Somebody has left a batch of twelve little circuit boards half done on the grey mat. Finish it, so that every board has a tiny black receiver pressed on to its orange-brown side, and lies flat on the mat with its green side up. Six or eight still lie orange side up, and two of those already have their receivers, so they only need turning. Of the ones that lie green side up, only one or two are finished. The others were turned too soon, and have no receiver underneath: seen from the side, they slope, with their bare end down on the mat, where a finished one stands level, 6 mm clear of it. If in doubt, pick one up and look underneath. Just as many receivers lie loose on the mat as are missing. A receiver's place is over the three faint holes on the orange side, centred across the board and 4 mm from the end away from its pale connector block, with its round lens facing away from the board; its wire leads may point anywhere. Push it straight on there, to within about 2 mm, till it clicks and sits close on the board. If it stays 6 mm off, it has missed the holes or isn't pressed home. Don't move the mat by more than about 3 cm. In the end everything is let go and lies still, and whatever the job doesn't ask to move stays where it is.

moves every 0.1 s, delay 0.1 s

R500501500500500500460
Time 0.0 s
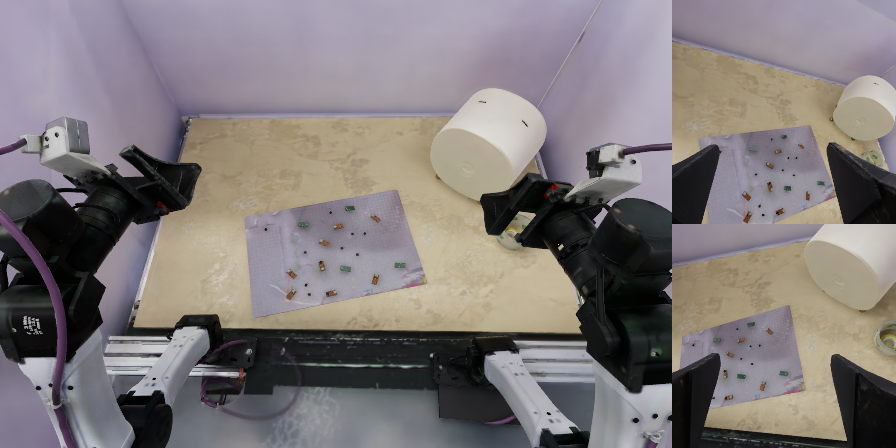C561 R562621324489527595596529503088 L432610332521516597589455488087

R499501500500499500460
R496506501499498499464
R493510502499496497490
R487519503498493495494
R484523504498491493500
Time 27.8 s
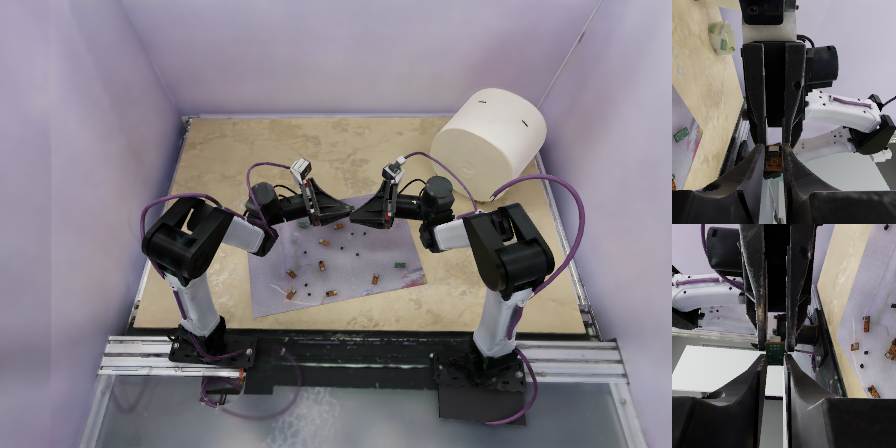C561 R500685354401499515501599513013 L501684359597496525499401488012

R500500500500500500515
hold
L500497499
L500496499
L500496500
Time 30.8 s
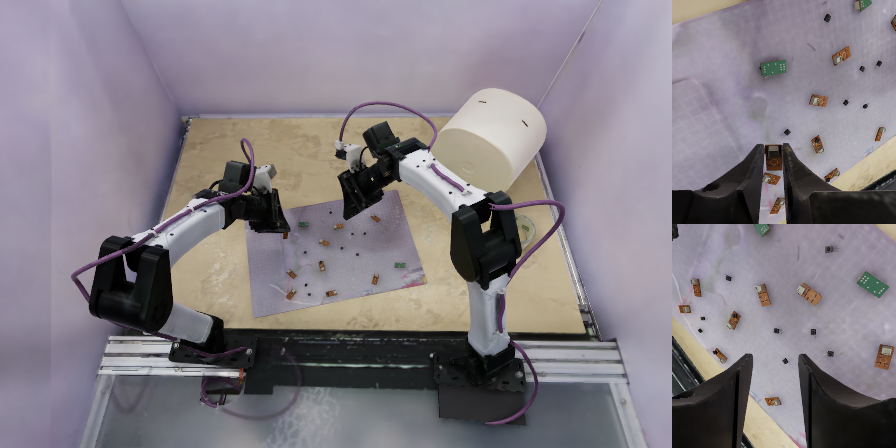C561 R498704367442581505562540568036 L458711360540583538591461488013

R506543494504492471500 L479527502498497529490
R506542494504492472500 L484527501497496526490
R507543493504493473500 L488525501497496523490
R508541493503494476500 L491519502498496519490
R508539493502494478500 L493514503498496515490
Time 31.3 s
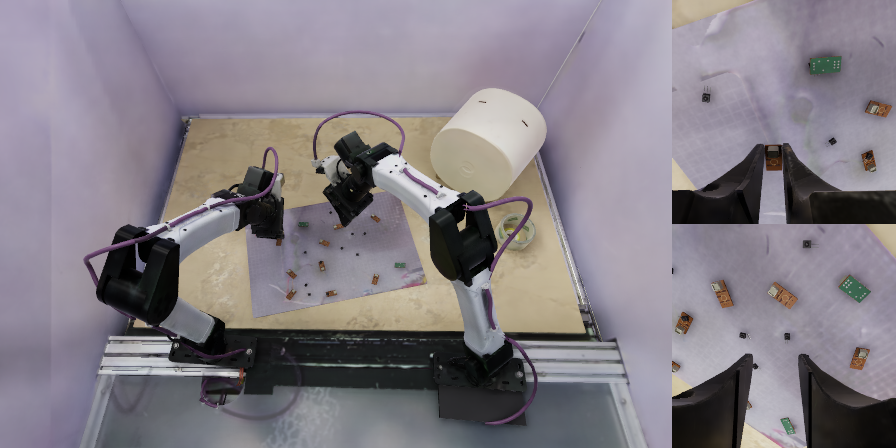C561 R497713367466593511563514577036 L454718360516591539599488488013

R508532493500496483500 L494510503498496510490
R508529493499497486500 L496507502498496507490
R507527492498498488500 L497507501497497505490
R506527491497498489500 L499507501497497504490
R504529490496498490500 L500507500496497503490
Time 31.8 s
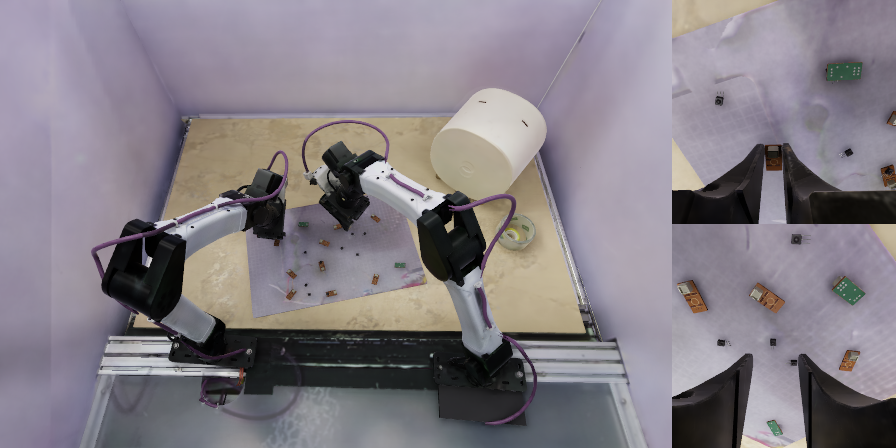C561 R499717367477596514561503579036 L452719360509591541599496488013

R503530489495498490500 L500506500496497503490
R503526490495498492500 L501505500496497502490
R503523490495498493500 L501505500496497502490
R503521490495499494500 L500506499497498502490
R503520490495499494500 L499504497498498501490
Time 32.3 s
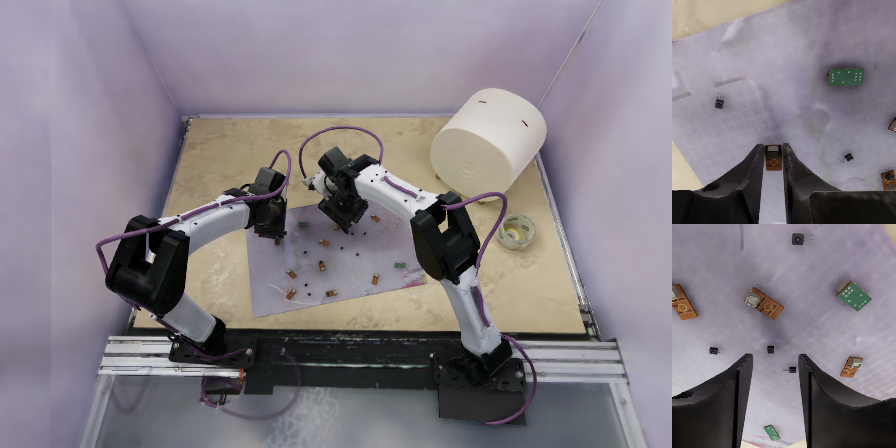C561 R499721367481597514560501580036 L453720361506592539599497490013

R502521490495499495500 L499502497
R502520490495499495500
R502520489495499495500
R502519490495499495500
R502520489495499495500
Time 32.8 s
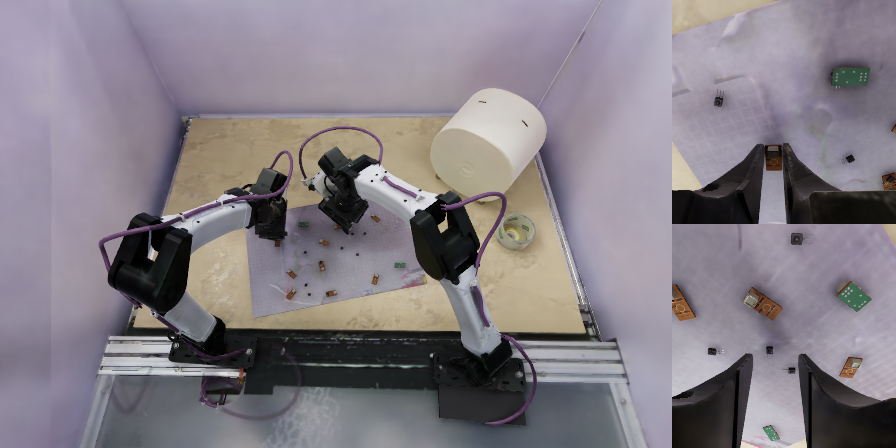C561 R499722367482597514560500580036 L453721361505592538600498492013

R502518490495499496483
R502511492496500497483
R503504495498500498488
R503500497
R502500498
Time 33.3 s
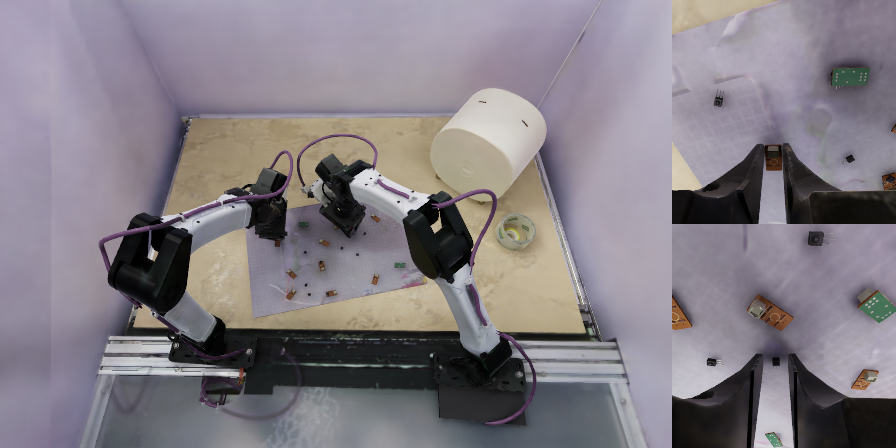C561 R499726365485598510559501580020 L453721361505592538600498492013

R502500498
R501499498
R501500498
R501499498
R501500499
R501500498 L500498501
L500498501
L500499501
L500499501
L500499501
L500498502
L501498502
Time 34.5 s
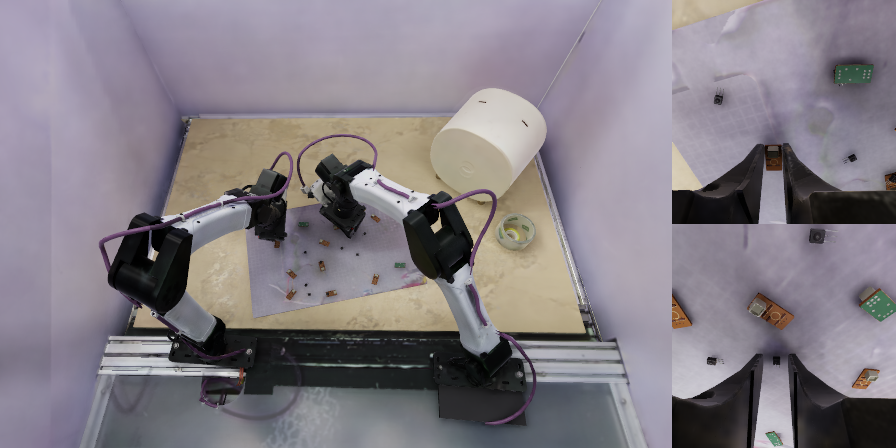C561 R499726365485598510559501580020 L452721360505592538600498492013

L501498502
L501498502
L500498501
L501498501
L501498501
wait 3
L500500501
L500500501499501500490
L500502500
L500504500498501501490
L500507499497501501490
L500510498496501502490
L499512497496500502490
L499514496495501502490
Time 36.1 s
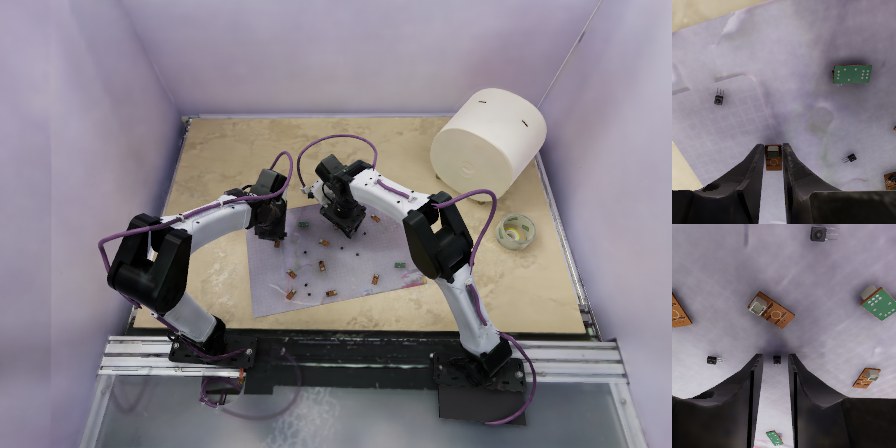C561 R499726365486599509559501580020 L452721360505592538600498491013

L499514497495500502490
L499513497495500502490
L499512497496500502490
L499509498496500502490
L499508498497500501490
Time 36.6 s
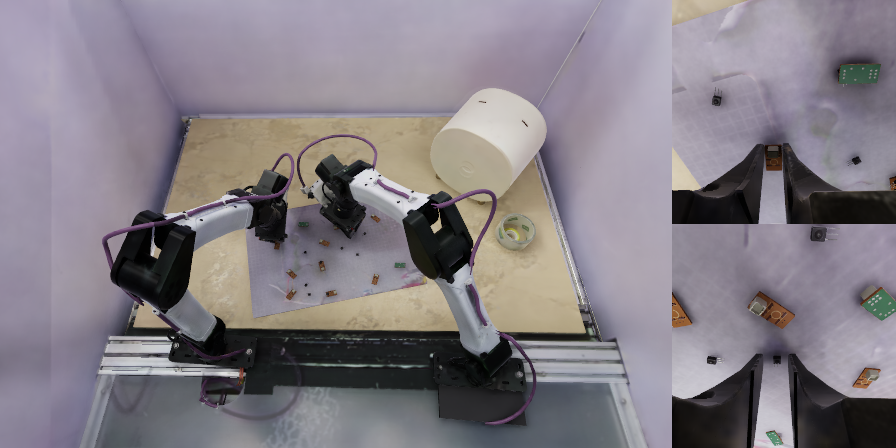C561 R499726365486599510559501580020 L452723360504593536600499491013

L499508499497500501490
L499508499497500501490
L500507499497500501490
L501504499
hold
L501498501
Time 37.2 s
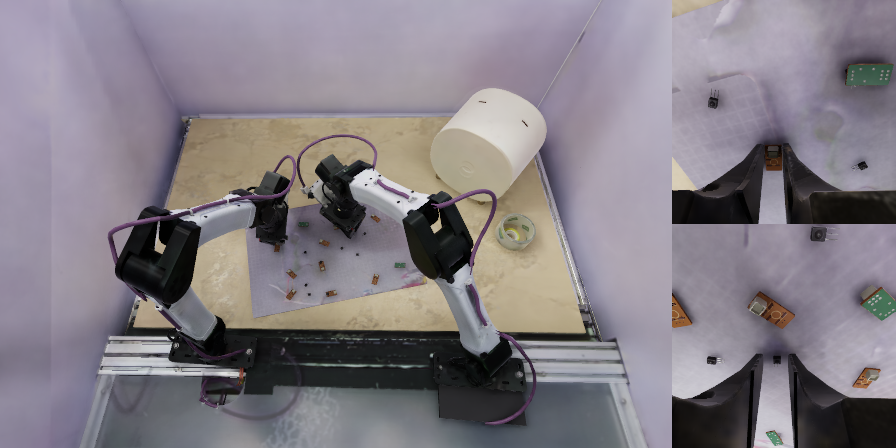C561 R499726365486599510559501580020 L452725359503594533600500491013

hold
hold
hold
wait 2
R501500500500500500495 L499500499500500500514
R500499500500500500495 L499500499500500500514
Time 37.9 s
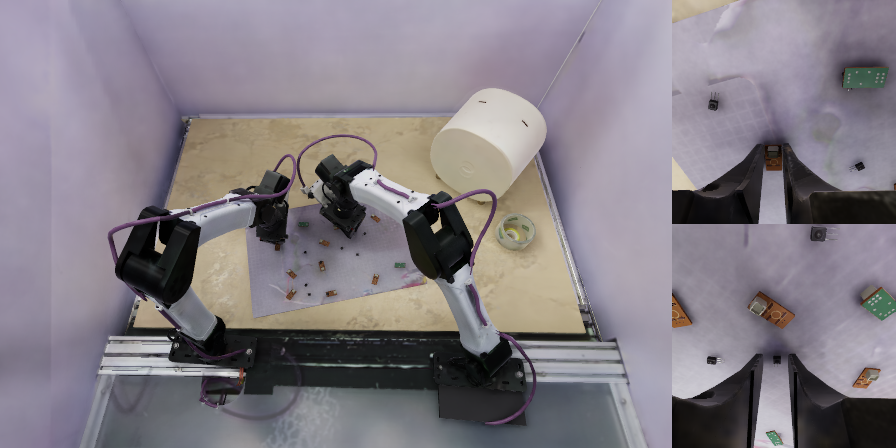C561 R499726365486598510559500580019 L452725360503594534600500491013

R500499500500500500495 L499500499500500501513
R499499499499500501495
R499499499499500501495
R499499499499500501495
R498499498499500501495
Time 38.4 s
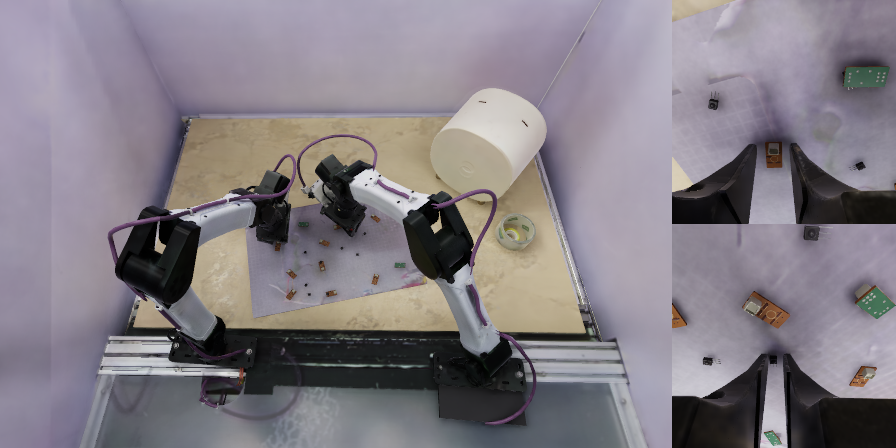C561 R500726365487599511560499580011 L452725359503594534600500491025

R498499499499500501495
R498499499499499501495
hold
R498500500
hold
R498499500500499501508
R498498501 L500499500
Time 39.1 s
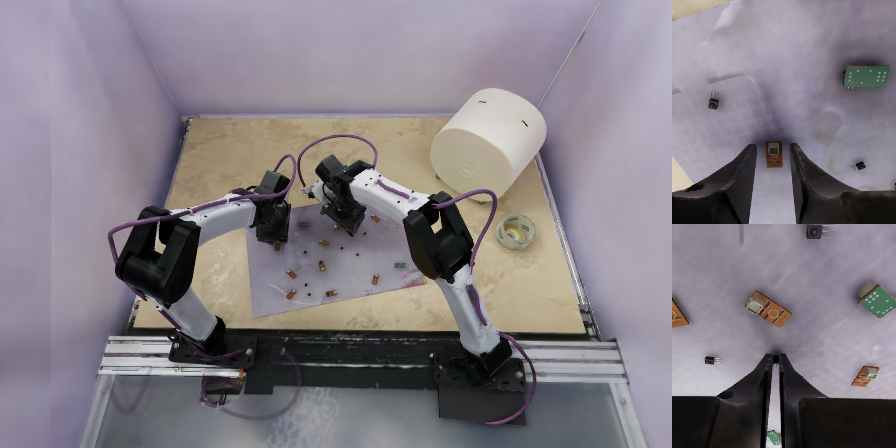C561 R500726365486599510560500580005 L452725359503594534600500491025

R498495501 L500495500
R499491501 L500492500
R498484501 L500484500
R499478504 L501476502
R497471509504500501500 L501469503
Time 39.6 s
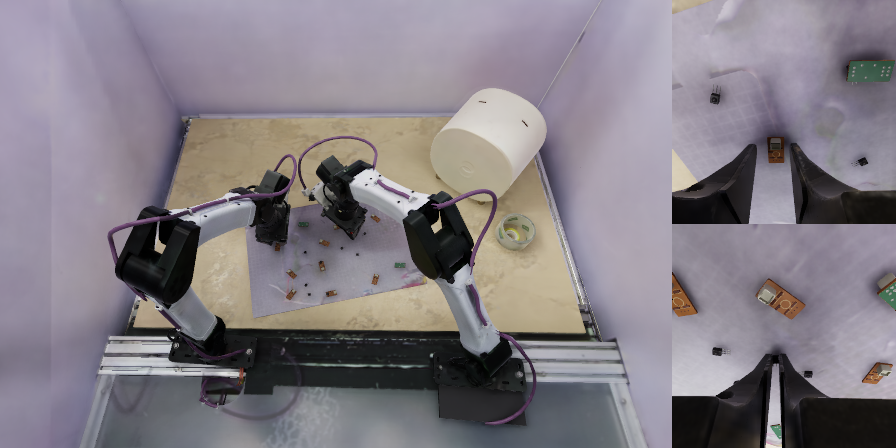C561 R500725362487599505559504580005 L451724359502595532600501491025

R496467512506500501500 L501465503
R497469511506500501500 L501467501
R498471510506500501500 L500471499
R500477509505501500500 L499479497
R499479510506501501500 L499484497
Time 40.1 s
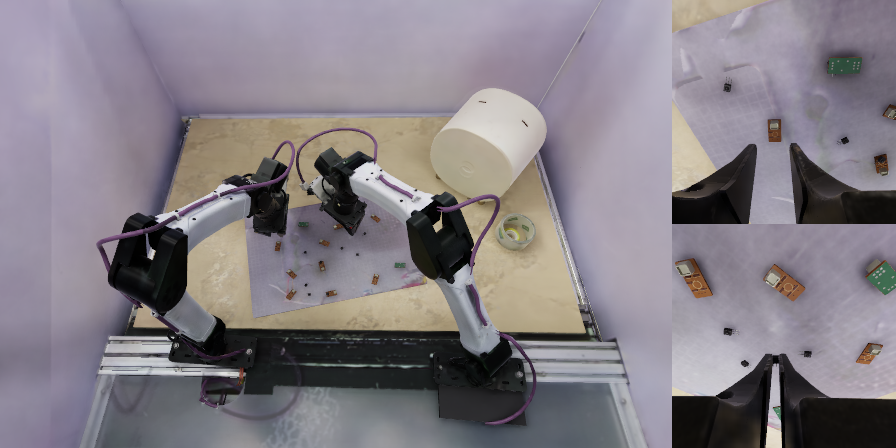C561 R500719362487599504559505580005 L452714360503594533600500491025

R498481511507500501500 L499488498
R497485511507500501500 L500490500
R498485512507500501500 L501491501
R498485513507501502500 L501492502
R501485515507501502500 L501492502
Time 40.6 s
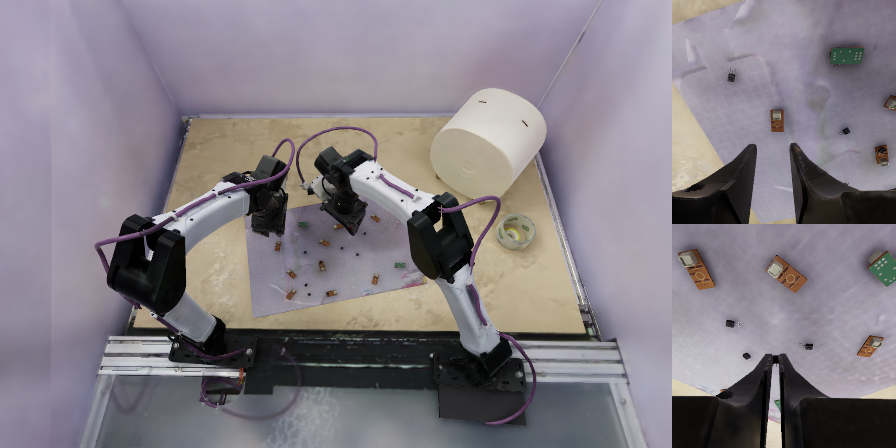C561 R500718362487599503559505580005 L451713359502595531600501491025

R503486516507502502500 L502492503503500498500
R511486520507503502500 L502492503
R519486526508505502500 L501495503
R529487532508507502500 L501498502
R534489534508508502500
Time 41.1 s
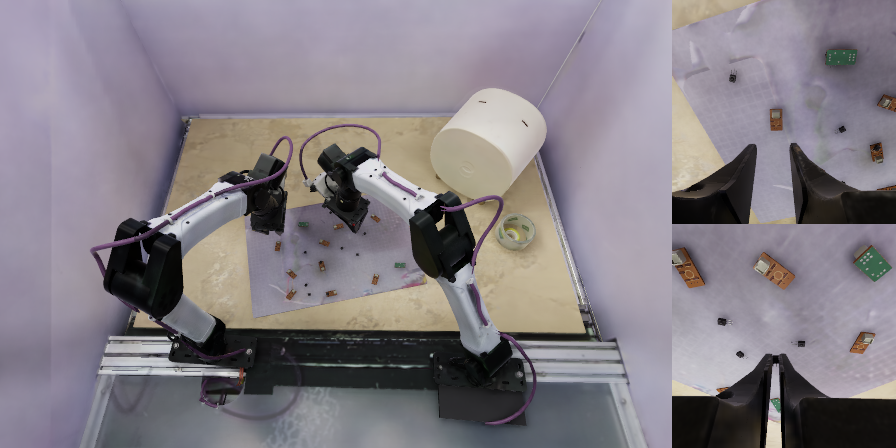C561 R504717365487599505563505578005 L452710359503594534600500491025

R526492527508505501500
R522497524507504501500
R518499521507502501500
R518499522507502501500
R516501521507502501500
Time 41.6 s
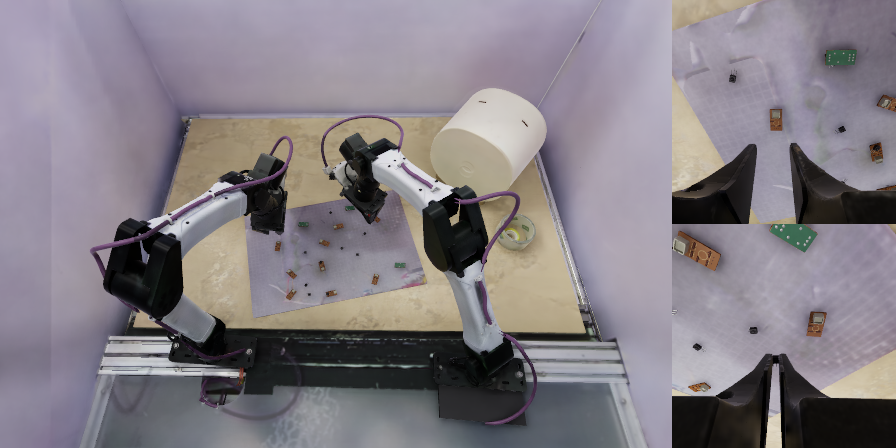C561 R513718370487599506568504573005 L452710359503594534600500491025

R514500521508502501500
R510501518507501501500
R506499515507500501500
R504499514507500501500
R503502513507500501500
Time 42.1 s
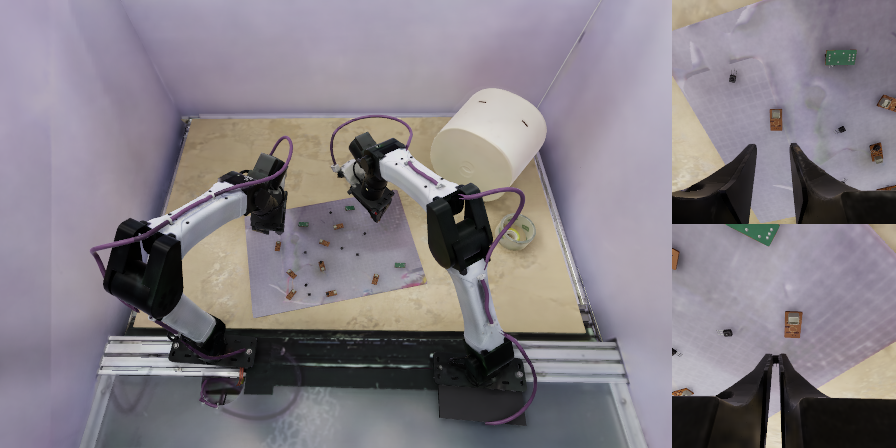C561 R517720373487599508570504572005 L452710359503594534600500491025

R503503512506500501500
R503502513507500501500
R503500513507500501500
R503500513506500500500
R503497512506500500500
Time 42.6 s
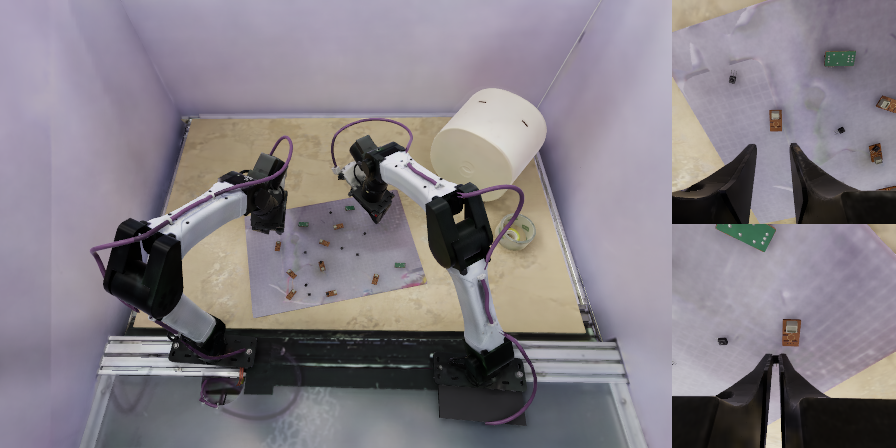C561 R517723372487599508570504571005 L452710360503594534600500491025

R502496513506500501500
R502496513506500501500
R502496513506500500500
R502496512506500500500
R502496511506500500500
R502496509505500500500
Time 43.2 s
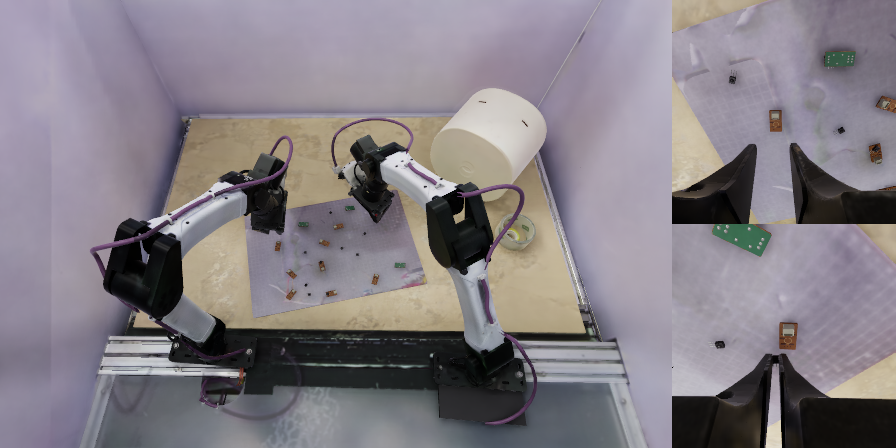C561 R517723374486598510570503572005 L452710360503594534600500491025

R503496505503500499500
R502496502
R502498500
hold
hold
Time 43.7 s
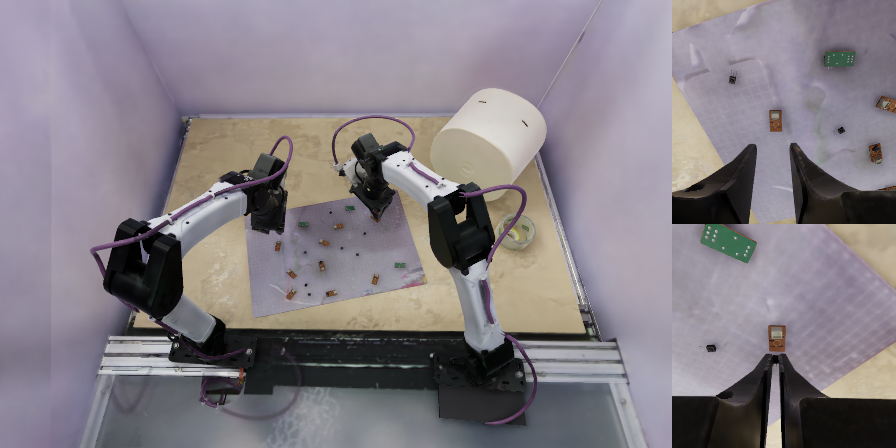C561 R518722376486598513570500572005 L452710360503594534600500491025

hold
R500500499500500500490
hold
R500502498
R501504498499500499496
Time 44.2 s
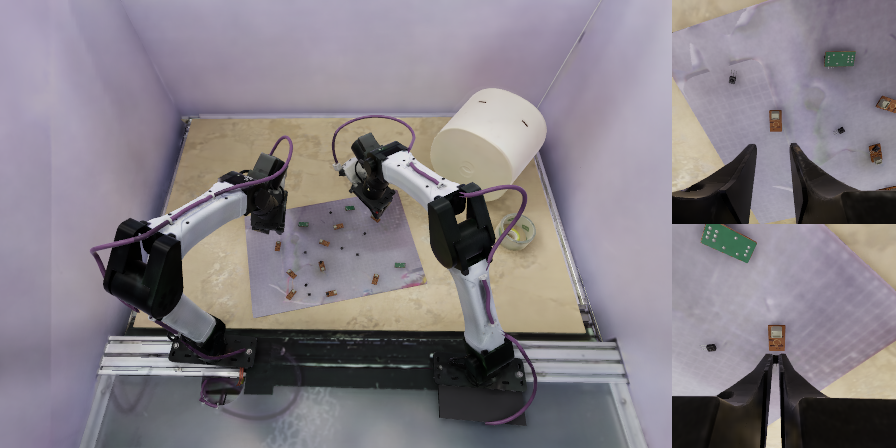C561 R518722376486598513570500572005 L452710360503594534600500491025

R501507497
R501509498498500499496
R501511497497500499496
R501512498497500498496
R501513498497500498496
R501514498497500498496
R501514497497500498496
R501514497497500498496
R501514497497500498496
R501514497496500499496
R501514497496500499496
R501514497497500499496
R501513498497500498496
R501511498497500499496
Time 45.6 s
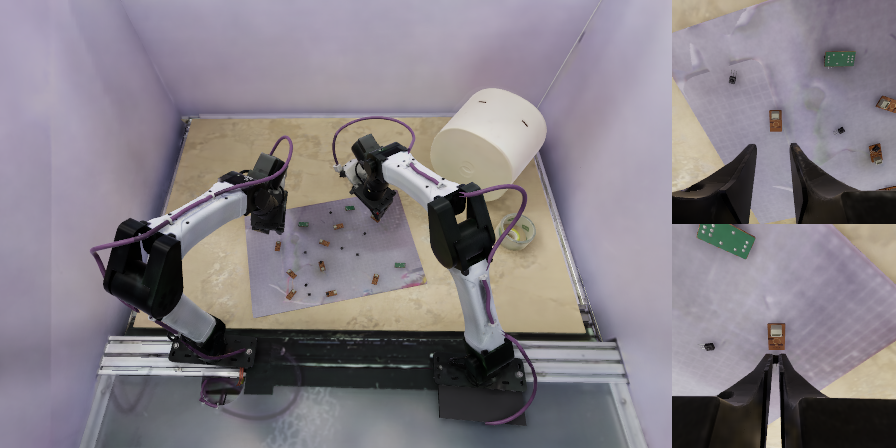C561 R518723375488598512570500572005 L452710360503594534600500491025

R501508499
R500504499
R500504499
R500504499
R501504498
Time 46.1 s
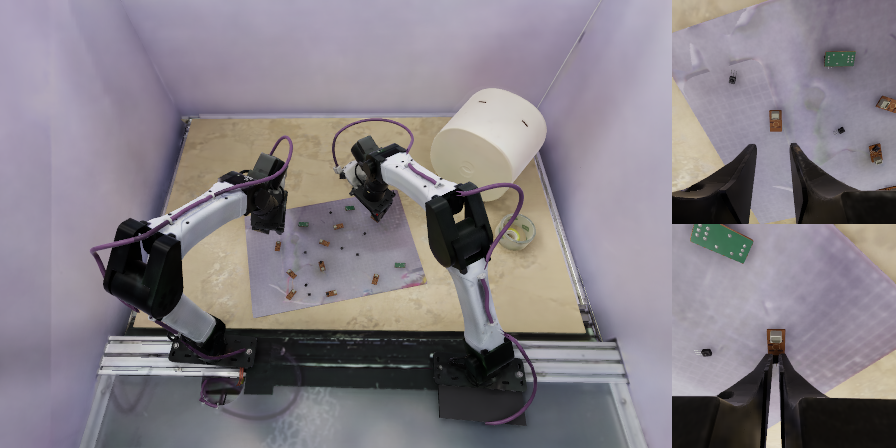C561 R518725375488599512570500572005 L452710360503594534600500491025

R501503498
R500501498
hold
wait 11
R500496500501500500514
R500493501501500500506
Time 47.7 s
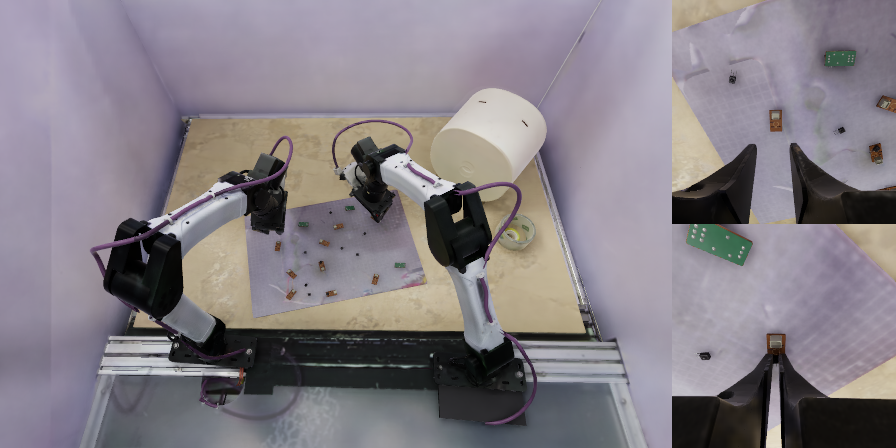C561 R518726375488599511570501572005 L452710360503594534600500491025

R499487502503500501505
R499480507506500502500
R499479507506500502500
R499478507506500502500
R499478507506500502500
R499478507506500502500
R499478507506500502500
R499478507506500502500
R497481509506500503515
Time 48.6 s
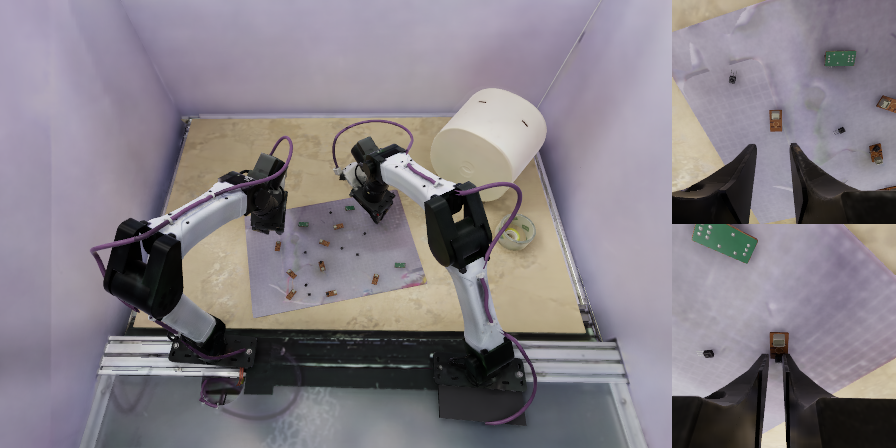C561 R518724375487599510570502572011 L452710360503594534600500491025

R495486510506500503515
R493497510505500503512
R491505510504500503500
R490507511504500504500
R489509511503500504500
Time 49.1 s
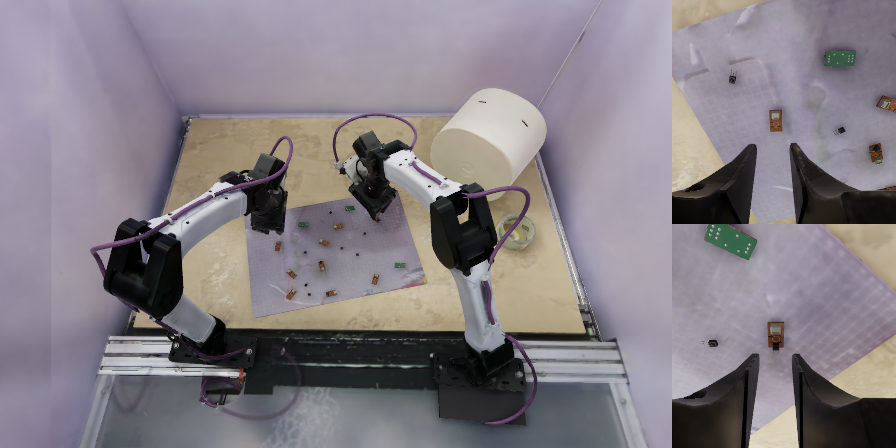C561 R517720377485598515570500572026 L452710360503594534600500491025

R490512509502500504500
R491514508
R493516506501500502500
R495517505
R496517504499500500500
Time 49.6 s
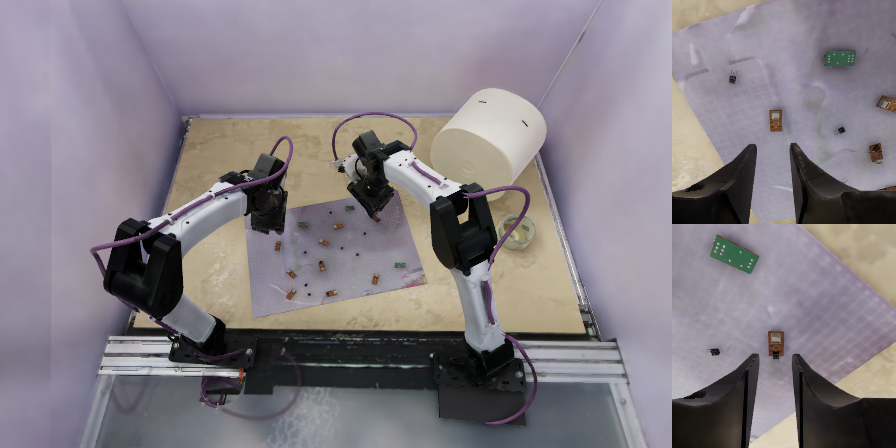C561 R516721377482597516570501572026 L452710360503594534600500491025

R495516504
R495515505
R495515505
R495515505
R495515505
R495514505
R495509505
R495502505
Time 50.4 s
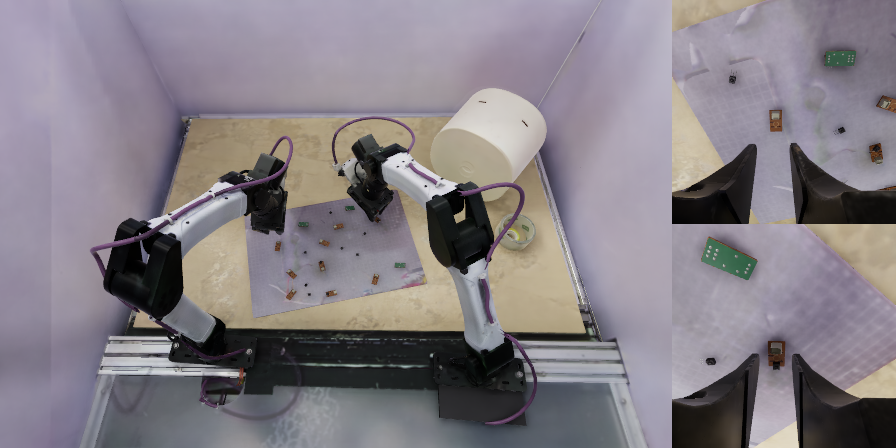C561 R516726377483598513570502572026 L452710360503594534600500491025

R496496505
R497497503
hold
hold
hold
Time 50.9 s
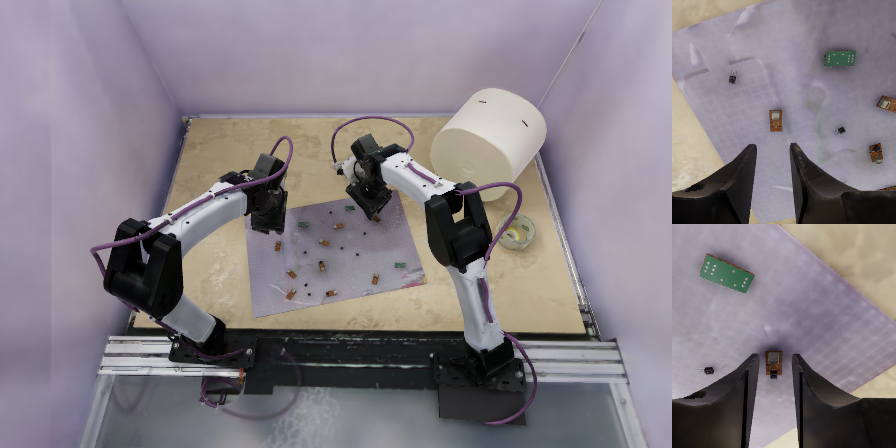C561 R515725379482597516569501572026 L452710359503594534600500491025

hold
R500499499500500500474 L500500500499500500528
R500499499500500500474 L500500500500500500528
R501500499500500500484 L500500500500500500520
R501499499500500500494
R501499499500500500494
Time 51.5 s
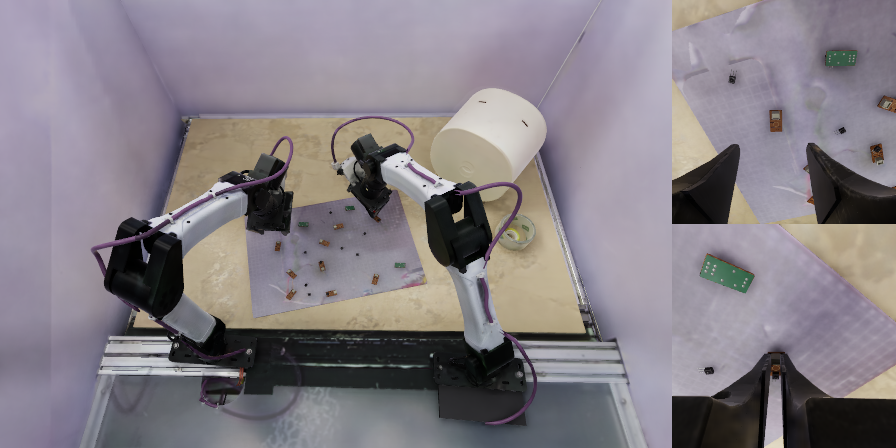C561 R515725379482597516569501572007 L452711359503594534600500491053

R500500499500500500494
hold
L501498500
L501498500
R501499499 L502497500500500498500
R501498499 L503496500500500496500
R501495499 L506493499500500492500
R500492498 L510491499500501489500
R500485498499501502494 L513487499501501485500
R500479497499501503494 L515484500502501482500
R499471495498503507494 L518480500503501478500
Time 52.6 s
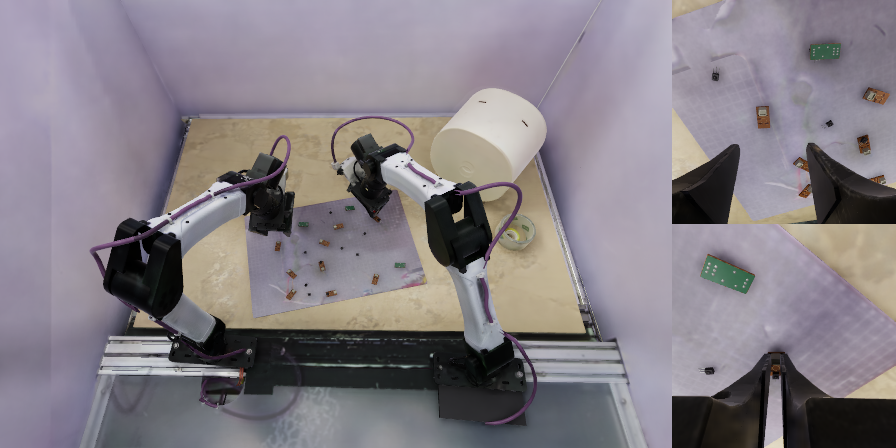C561 R515725378481597515569502572007 L455710358513594531599489490053

R498463495497504511494 L521479501503501476500
R497456495497507516494 L523478501503501474500
R497453495496508520494 L524478500502501473500
R496455492495510523494 L526478500502501472500
R494461487493510526494 L526476501502501472500
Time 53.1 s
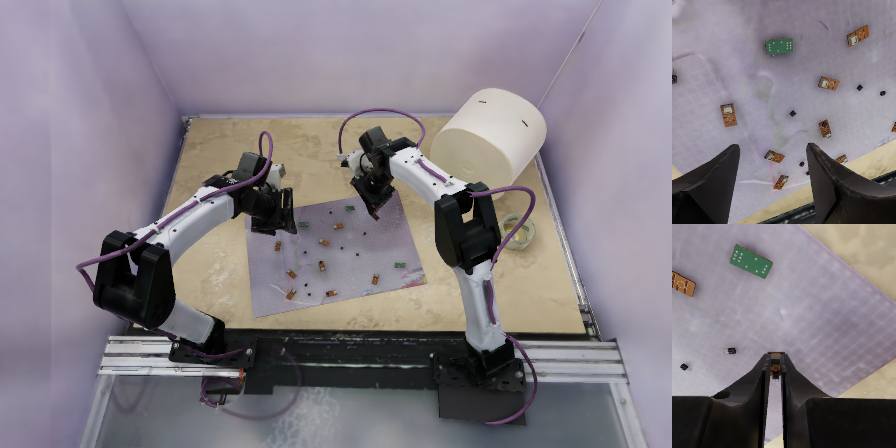C561 R514715378467593513572517567007 L461706357537588530593465488053

R493469483491510527494 L527475501502501472500
R491471485491510528494 L528474501503501471500
R488470488492510530494 L528473501503501471500
R487468490493510531494 L527472501503501471500
R486465491494510531494 L527470503503501471500
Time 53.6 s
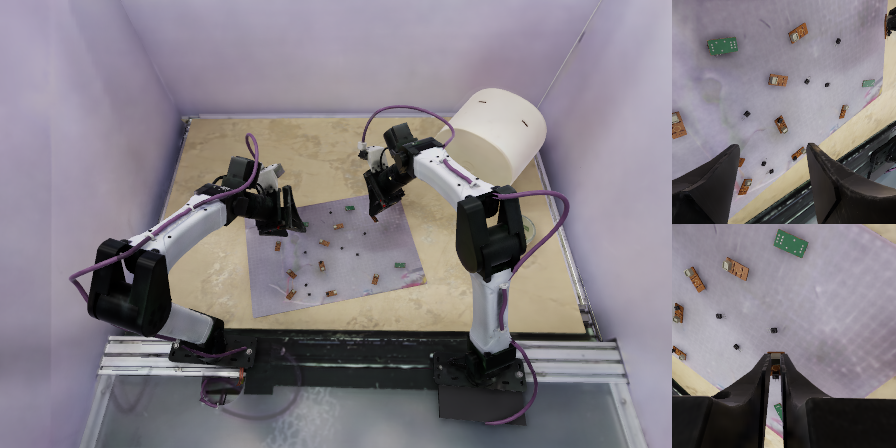C561 R514709371443581508572545553007 L468702355560575528579440489053

R486463492495510531494 L527470503503501470500
R486463493495509532494 L527469502503502470500
R487463493495509532494 L526468502504502470500
R487463494495509532494 L526466503505502470500
R488463494496510532494 L525465503505502470500
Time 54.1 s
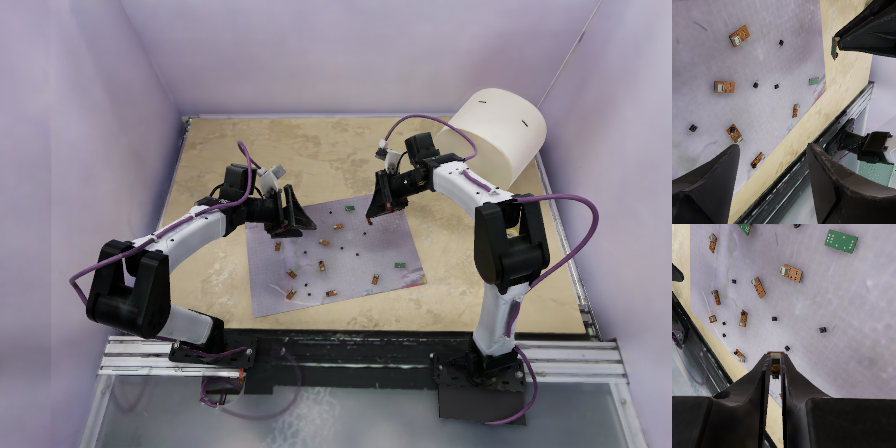C561 R511703366421560511560571536007 L476698354579555527559420490053

R487462494496509532494 L525464503505502470500
R488460495497509532494 L525464503505503470500
R489458497498509532494 L526465502505504470500
R490457497498509532494 L526468501504504471500
R491457497499509532494 L526469498504504472500
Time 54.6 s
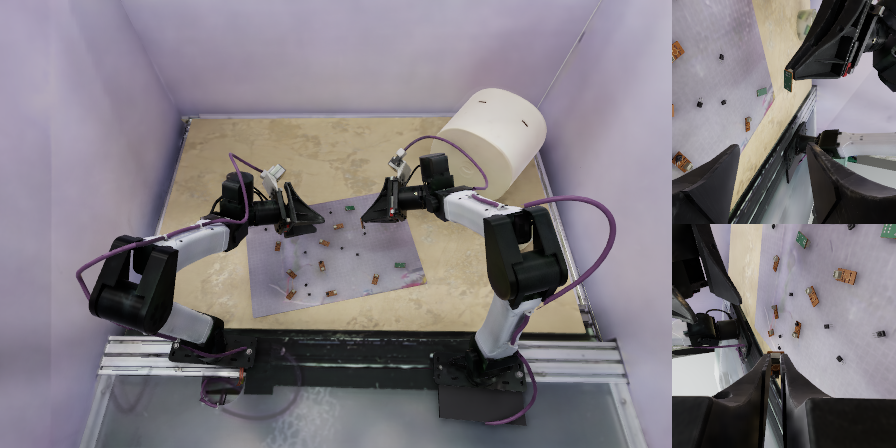C561 R508698361408534519537591519007 L484693355591529529533406491053

R491455498500509531494 L524467497505504473500
R491456498502508528494 L521466498506504475500
R490458498503508526494 L519467498506503477500
R491466499503506521494 L517470497506503481500
R491477500501506517494 L515474496506502485500
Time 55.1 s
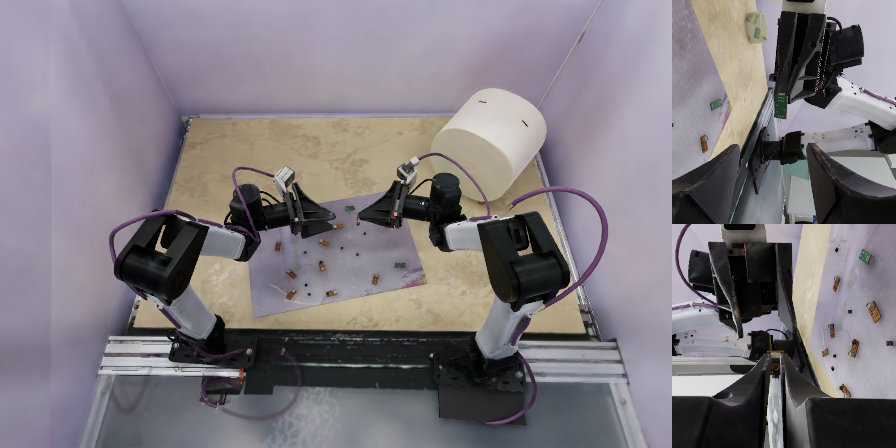C561 R505688358404506529510599513007 L492688354596506526509401491053

R493485502500505512494 L513478497505501489500
R495489504501505508494 L511482499504500492500
R497493505501504505494 L511487501503499494500
R498497505501504503494 L511490503503499496500
R499501505500504502494 L512491504502498497500
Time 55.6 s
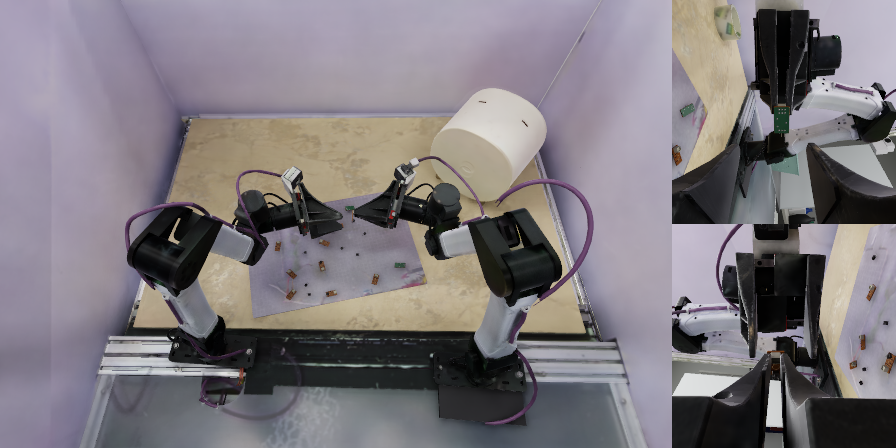C561 R503683357405497530501599513007 L496685352597499523501401489053

R499503505500503501494 L512490504503498497500
R499504505500503501494 L510489506503498497500
R499505505500503500494 L510490506503498497500
R499504504 L510490507503498497500
R500502503 L510491506503498497500
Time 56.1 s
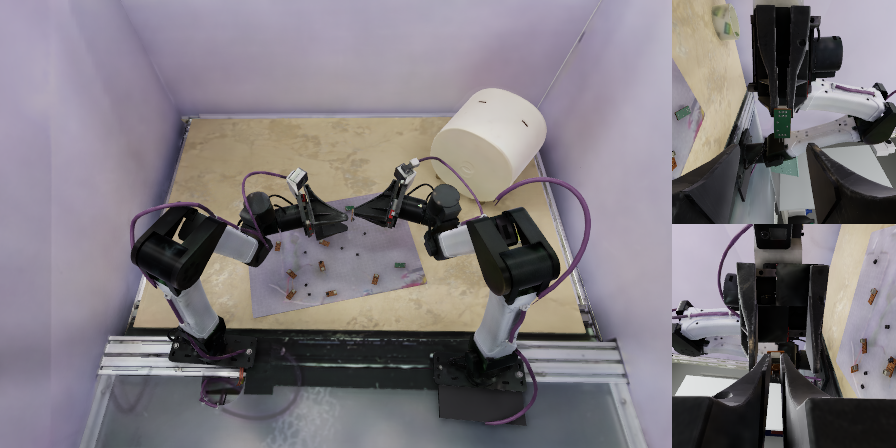C561 R503684358405496532500599513007 L499685351597499524501401489053

L510491506503499497500
L508490506503499497500
L507490507503499497500
L505489506503499497500
L505490506503499497500
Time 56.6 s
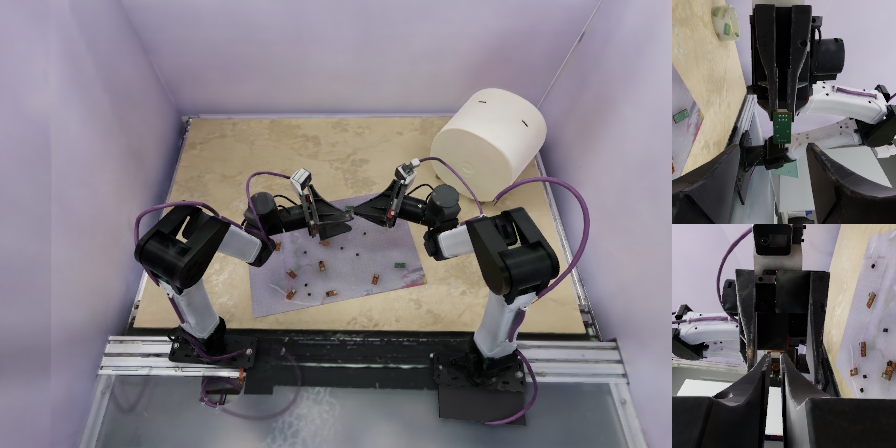C561 R503684359406496533500599513007 L501685352597499523501401489053

L504491505503499498500
L504491505503499498500
L503491504502499498500
L502494503
L501496502
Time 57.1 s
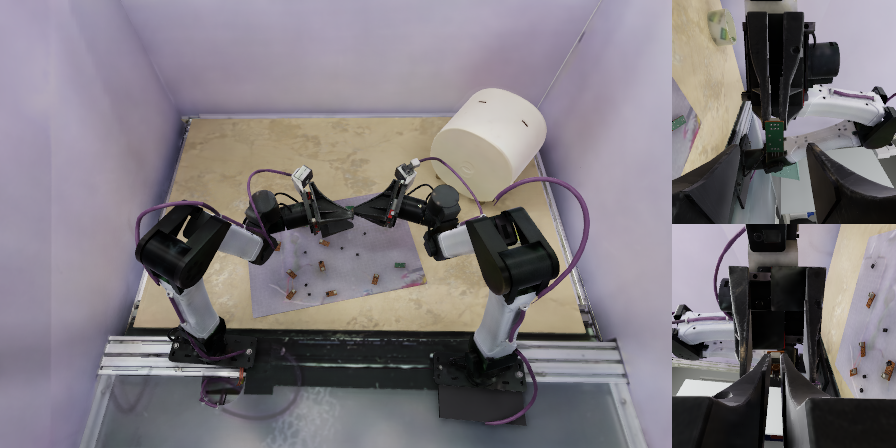C561 R503684359406496533501599513007 L502684353597497524500401488053

L500498500
hold
hold
hold
hold
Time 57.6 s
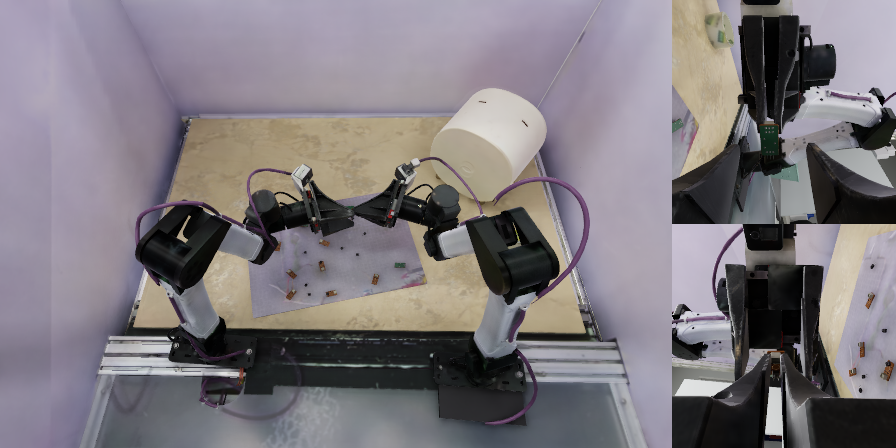C561 R503684359406496533501599514007 L502683353597496525499401487053

hold
L500501500
hold
L499501501500502500500
L498502502500504500500
L498502503500505500500
L498501502501506500500
L497499502501504500500
L496498502
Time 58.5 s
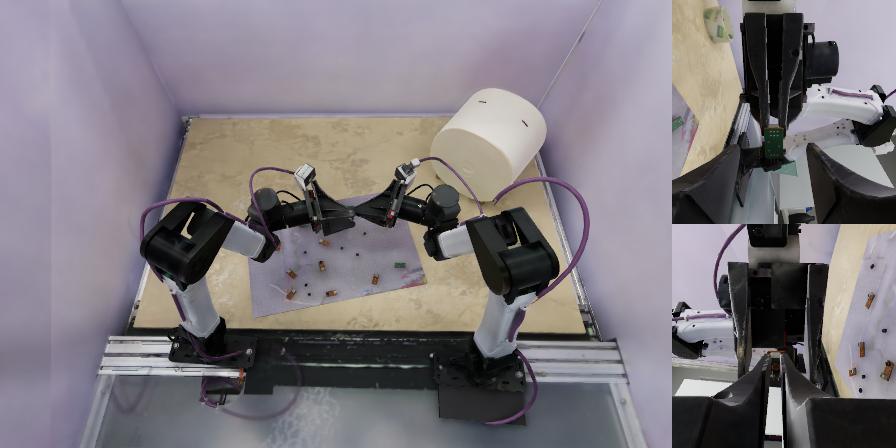C561 R503684359406496533501599514007 L502684353598496521499401487053

L497499501
L497499501
L497499502
L497499502
L498499502
